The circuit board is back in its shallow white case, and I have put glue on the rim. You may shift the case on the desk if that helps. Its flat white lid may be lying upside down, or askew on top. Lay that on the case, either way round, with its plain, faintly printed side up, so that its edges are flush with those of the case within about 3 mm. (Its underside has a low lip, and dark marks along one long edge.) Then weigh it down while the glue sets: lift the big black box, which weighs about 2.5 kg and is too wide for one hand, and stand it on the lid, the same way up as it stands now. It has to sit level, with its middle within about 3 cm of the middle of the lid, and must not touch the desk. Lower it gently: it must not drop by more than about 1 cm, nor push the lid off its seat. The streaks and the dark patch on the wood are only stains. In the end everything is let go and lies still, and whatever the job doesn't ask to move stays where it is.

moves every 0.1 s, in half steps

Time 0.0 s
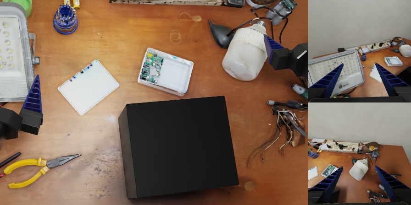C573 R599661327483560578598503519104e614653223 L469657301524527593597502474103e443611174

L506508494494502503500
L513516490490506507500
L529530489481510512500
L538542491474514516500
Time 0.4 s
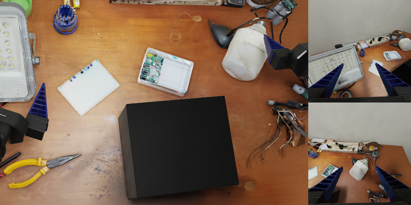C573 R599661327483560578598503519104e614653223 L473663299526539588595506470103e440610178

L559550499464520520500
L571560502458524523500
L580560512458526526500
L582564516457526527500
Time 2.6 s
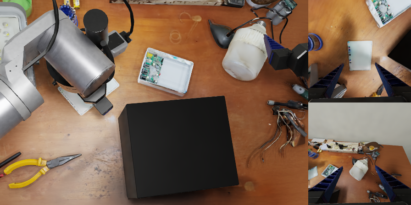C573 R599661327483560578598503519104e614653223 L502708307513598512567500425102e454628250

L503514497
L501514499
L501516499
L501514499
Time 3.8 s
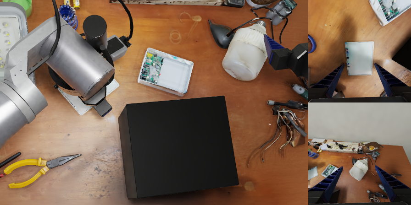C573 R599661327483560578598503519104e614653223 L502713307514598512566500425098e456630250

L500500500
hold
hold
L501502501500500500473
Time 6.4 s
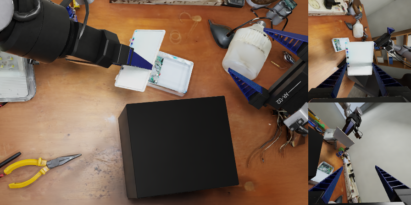C573 R572654313412493546530416544104e664617233 L524661305584555502552421468082e450629244

R432490466547458483500 L542464466476474446490
R422486461547458483500 L542464466477474447490
R413486458547458483500 L539464466476474448490
R422482461540464487500 L532470470480478456490
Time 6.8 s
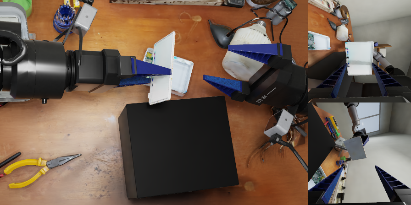C573 R554651304401495511507401515104e657618247 L534653297598516514518402492082e456641227

R434486469533470488500 L526476475484482463490
R454492478524478491500 L519480482488488473490
R469492485517486495500 L512488489492492483490
R486498491509494497500 L504492496497496491490
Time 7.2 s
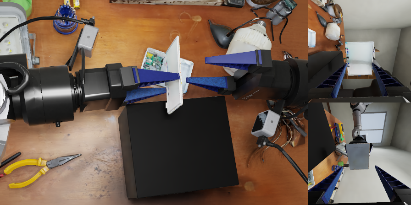C573 R546649300400500498500400501104e654617253 L537650294598502520501400500082e461646218

R494500497 L501496499
hold
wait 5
R492500500
R483500500
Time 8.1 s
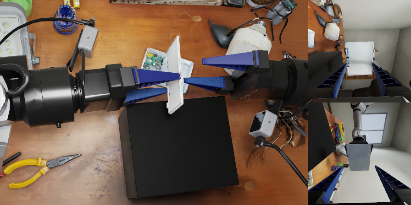C573 R544649299400500497500400499104e653618254 L538649294598500521500400501082e461646218

R472500499
R463500499
R468500498499498501500
R475498496
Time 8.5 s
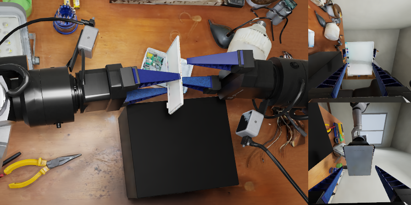C573 R538649299400500496500400499104e651620255 L538649294598500521500400500082e461646218

R486500500
R489500500
R493500498497500500471
R497500500497500500471
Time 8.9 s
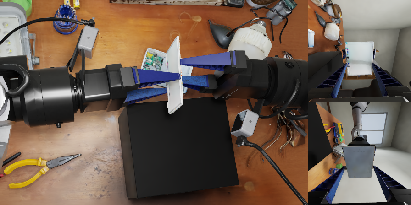C573 R536650299400500496500400500087e649620256 L538649294598500521500400501082e461646218

R499498499500500500479
R500500500500500500490
R500500500500500500491
R500500500500500500491
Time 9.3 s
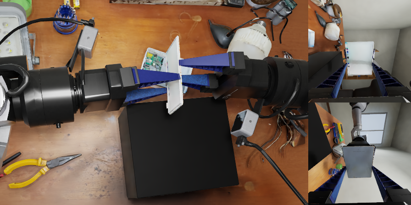C573 R536649299400500496500400500082e649620256 L537649294598500521500400500082e461646218

L500498500500500500514
hold
L500500500500500500514
L499504501499498501506
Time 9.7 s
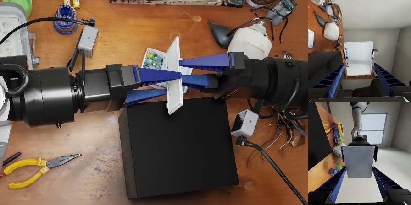C573 R536650299400500496500400500082e649620256 L538649294598500521500400500095e461646218

R503500500 L487502501
R506500500 L477502499
R508502503501498499490 L455502499
R514504506503498497490 L439502497
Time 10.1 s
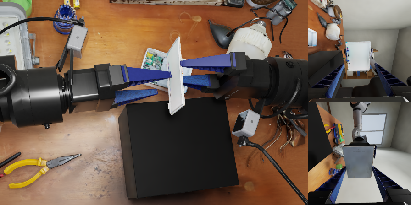C573 R537650299400500495500400500082e649620256 L533649294598500521500400500098e459645217

R514516517510490485490 L425500499
R511528526518484475490 L419498499
R504534545528476465490 L415496501
R500546552532470458490 L415492501
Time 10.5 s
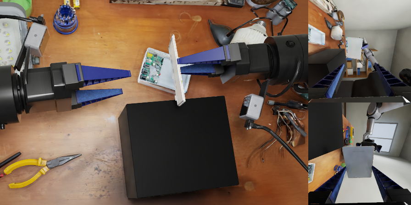C573 R539656304404521482482403484082e644613266 L515648293598500521500400501098e453641217

R497548561538466456490 L421490501
R500552558538466453490 L424490501
R499556548538468453490 L441492501
R499560540537468454490 L456494503
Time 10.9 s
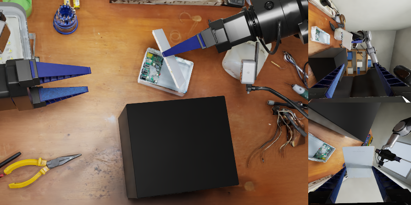C573 R538668314423557471460422452082e627603279 L502646293598500521500400501098e448637219

R498568527537466454490 L479498501
R499570523537466454490 L490498501
R500572517537466454490 Le486486502
R501572516538466453490 Le484484501
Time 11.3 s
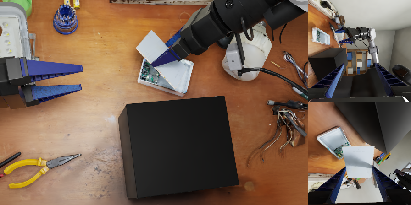C573 R538684318454585475454453424082e609599284 L500645293598500522500400500098e447636219

R500570514537466454490 L499506499
R500570514537464454490 L499504499
R500566514534468457490
R500560514531470460490
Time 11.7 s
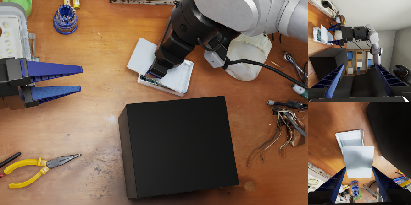C573 R538696320485598489464484408082e593597284 L500645293598500522500400501098e446635219

R503542511522480471490
R501526510516488482490
R504510510509494492490e492516494 Le490490501
Re503514497 Le491490503
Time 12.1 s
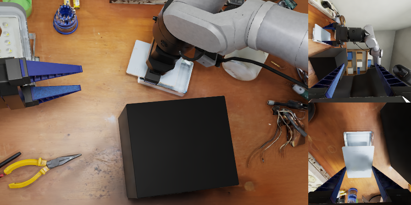C573 R538703322501600500474501403082e584600281 L500645293598500522500400501098e445634219

hold
R503500503
R504500504
R504500504
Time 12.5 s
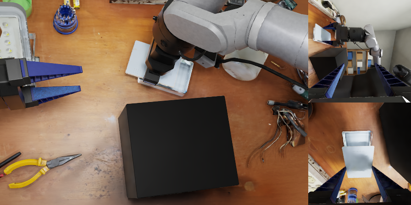C573 R538703322500600500473500404082e584601281 L500645293598501522500400501098e445634219

hold
hold
hold
R511502497
R520504495
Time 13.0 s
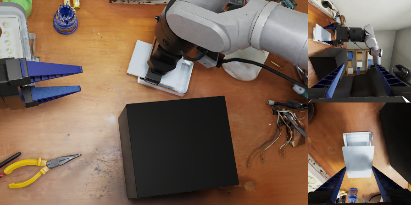C573 R539703322500600500473500404082e586600281 L500645293598500522500400501098e445634219

R526508492
R523508489
R521506491
R516506493e528510504
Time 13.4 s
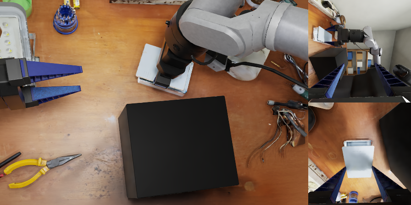C573 R544704321500600501473501404082e591599283 L500645293598500522500400501098e445634219

R511504495e523514501
R503506492
R502508493
R504510496
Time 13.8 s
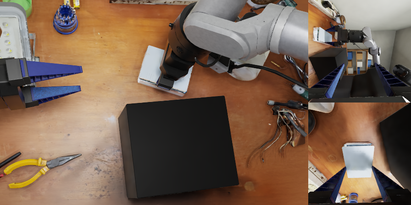C573 R546705320500600500473500404082e594601283 L500645293598500522500400501098e445634219

R503508497
R501508499
R500508500
R499506499
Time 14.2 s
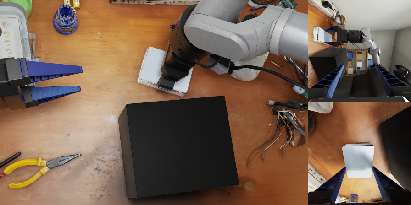C573 R546707320500600500473500404082e594602283 L500645293598500522500400501098e445634219

R497502497
hold
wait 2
R497500500500500500514
hold
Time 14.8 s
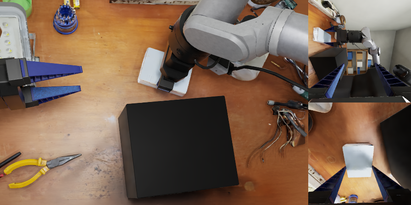C573 R546707320500600500473500404088e594602283 L500645293598500522500400501098e445634219

hold
R500500500500502500494
R500498500500502500507
R500496500500500500509
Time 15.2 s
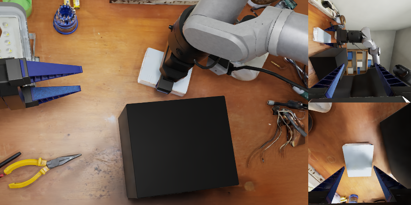C573 R546707320500600500472500404093e594602283 L500645293598500522500400501098e445634219

R500476500500500500509
R503456500
R499446501e525470509
R499446499e521472508
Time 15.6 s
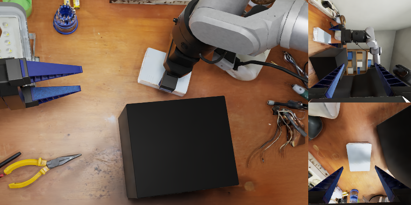C573 R546698320501600500473500404102e597597284 L500645293598500522500400501098e445634219

R497468497
R499488499
hold
hold
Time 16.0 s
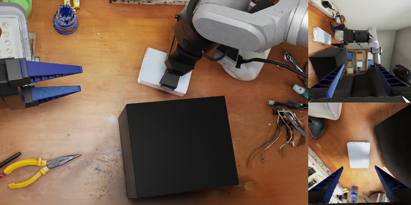C573 R546696320500600500473500404102e599595285 L500645293598500522500400501098e445633219

hold
R501488499500502503500 L504504499497500503500
R502476496498502507500 L507508499494500508500
R502450493498504513500 L516514496485498517500
R502434487498506516500 L520518495482496522500
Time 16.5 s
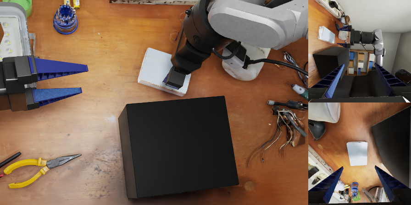C573 R547689319494600499470497405102e606590285 L502648293597510523508401509098e443631217

R503410483498506521500 L527526491478494529500
R503396477495506527500 L533530491472494535500
R509400469498508527500 L536530488471494536500
R514414457498508524500 L536530488469494537500
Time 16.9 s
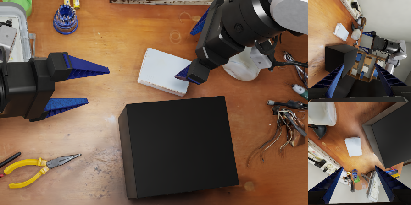C573 R549669314477597498465490407102e624580282 L507655292589539524531410531098e437623214

R523440434497504523500 L534530487469494537505
R530458424498504521500 L536528488471494536505
R541484403497504517500 L537528490471496536500
R545494394497504514500 L537528490471496536500
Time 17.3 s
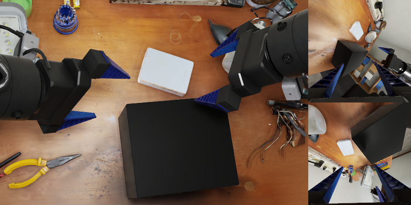C573 R556662298463593498462483409102e643575273 L513662290574566516550431553102e432613223

R550502387495502513500 L534526492472496537500
R550502390497502514500 L536526491472496537500
R548506391497504514500 L534526492472496537500
R547510392497504514500 L537526492471496536500
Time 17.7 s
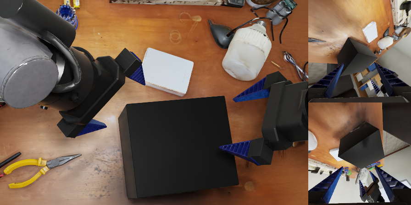C573 R566662277454589498461478410102e659573258 L519668288552585502561461569102e437610241

R542530408495504513500 L534526495471494536500
R540548423495502510500 L533526497472494535500
R531556440496502507500 L528522498477494531500
R524556450496502504500 L524518499479496528500
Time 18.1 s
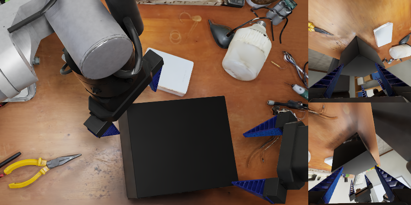C573 R573671264448586498462475411102e666575247 L525674286531594486563491577102e450613258

R512540461 L517514500485498519500
R506526469 L511508503491498511500
R500510483 L503504503497498506500
R499504490e504508493
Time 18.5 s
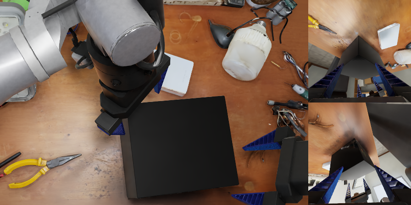C573 R575676259448585497461473412102e668577245 L527675286524595481563500578102e456613264

hold
hold
hold
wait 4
R496514501501506501500 L500514497
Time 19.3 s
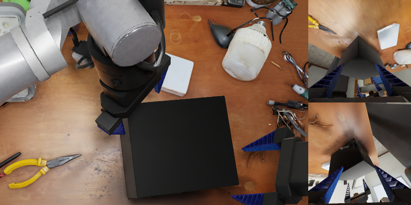C573 R575676259448585498461474412102e668580245 L527676287524595481563500578102e456614264

R492528500501512501500 L500528497
R486548494499520501500 L502550493
R483564494499528501500 L500566494497498500500
R487548493497520500500 L499550493
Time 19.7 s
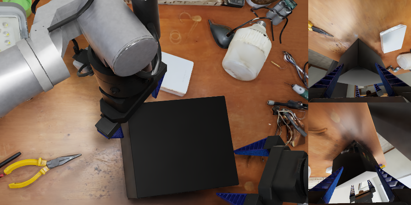C573 R572686258447585506448474419102e668591244 L527685286524595481563500578102e457617262

R486540497497516500500 L502540490
R481544507500518500500 L509542492
R487532501500512500500 L505532490
R489512505 L507514490
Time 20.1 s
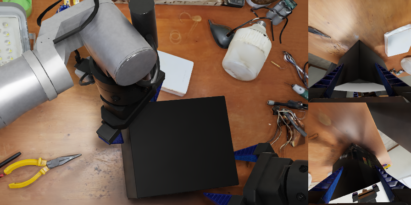C573 R569692258448585510441473424102e667601243 L528691284524595481562500578102e458621261

R484504512 L514506492501498499500
R481494512501500501500 L519500488500498497500
R486488511503500503500 L516492488497500497500
R484482509503498506500 L516488491496502496500
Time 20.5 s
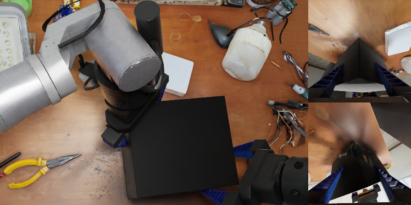C573 R567692260448585511441474424102e666602244 L530692283524595481562500579103e459621260

R480476508504498507500 L520482489497502494500
R476472509504496507500 L524480488497502491500
R471468511505496509500 L530476485497502491500
R470466512507496510500e500502500 L531476487496502490500
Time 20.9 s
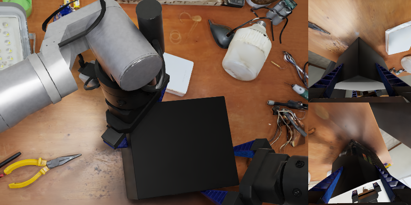C573 R567690260448585510441473424104e666601245 L530690283524595480561501579104e459621261

R469466513507496510500 L534478487497504489500
R469470513507496510500 L534480487497504489500
R469472513507496510500 L533482485497504489500
R469472513507496510500 L533482485499504490500
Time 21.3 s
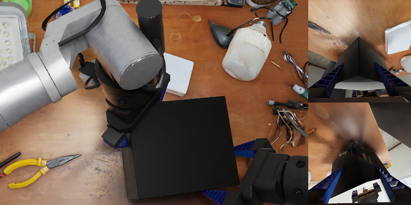C573 R567690260449585510441473424104e666601244 L531689283524595480561501579104e459621261

R469472513507496510500 L533482485499504490500
R469472513507496510500 L531484487497504489500
R469472513507496510500 L531484487496504490500
R469472513507496510500 L531484487496502490500
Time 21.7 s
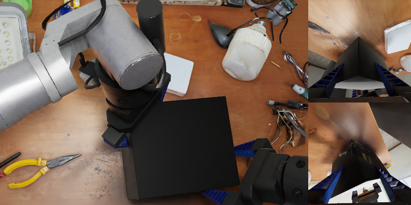C573 R567690260449585510441474424104e666601244 L531689283524595480562500579104e459621261

R467472512507496510500 L531486487496502490500
R467472512507496510500 L532486484496502490500
R467472512507496510500 L533486485497502491500
R470468515507492510500 L530482485499500490500
